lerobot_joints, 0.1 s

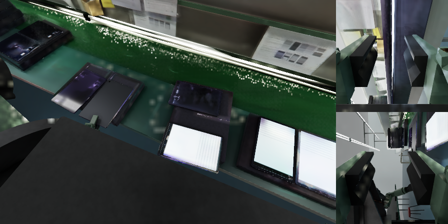R joints 49 -89 -43 -100 126 108 -12, 202 -366 241, 32 95 0, 0 0 -100, 33. L joints 130 97 -57 -81 -49 -75 132, 291 475 36, 96 27 1, 2 0 -100, 28. Torso joints 597. Base. Head 23 60. Camera 100 25 710, 46 20 -86, 38 -92 -1
{"right_j1.pos": 49.2, "right_j2.pos": -88.7, "right_j3.pos": -43.2, "right_j4.pos": -99.8, "right_j5.pos": 126.2, "right_j6.pos": 107.5, "right_j7.pos": -11.9, "right_grip.pos": 44, "left_j1.pos": 130.2, "left_j2.pos": 97.0, "left_j3.pos": -57.1, "left_j4.pos": -81.4, "left_j5.pos": -49.1, "left_j6.pos": -75.4, "left_j7.pos": 131.7, "left_grip.pos": 37, "t1.pos": 597.0, "forward.pos": 0.0, "left.pos": 0.0, "turn_left.pos": 0.0, "pan.pos": 23.0, "tilt.pos": 59.9}

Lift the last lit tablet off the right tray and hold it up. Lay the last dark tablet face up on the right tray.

{"right_j1.pos": 49.2, "right_j2.pos": -88.7, "right_j3.pos": -43.2, "right_j4.pos": -99.8, "right_j5.pos": 126.2, "right_j6.pos": 107.5, "right_j7.pos": -11.9, "right_grip.pos": 45, "left_j1.pos": 130.7, "left_j2.pos": 97.2, "left_j3.pos": -56.6, "left_j4.pos": -80.7, "left_j5.pos": -48.5, "left_j6.pos": -76.5, "left_j7.pos": 131.3, "left_grip.pos": 38, "t1.pos": 597.0, "forward.pos": 0.0, "left.pos": 0.0, "turn_left.pos": 0.0, "pan.pos": 22.9, "tilt.pos": 59.9}
